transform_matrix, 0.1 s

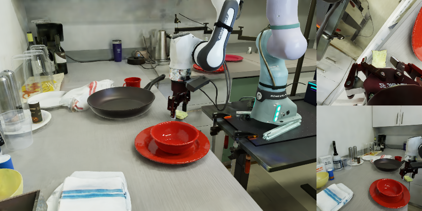R 417 -37 14, 0 -1 -100, 79 62 -1, 84. Camera 751 869 465, -24 -89 -39, -97 26 0
matrix: -0.617 0.787 -0.004 0.417 0.787 0.617 -0.005 -0.037 -0.001 -0.007 -1.000 0.014; gripper: 0.084

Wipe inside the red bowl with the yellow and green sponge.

matrix: -0.616 0.788 -0.004 0.418 0.788 0.616 -0.005 -0.037 -0.002 -0.006 -1.000 0.014; gripper: 0.080
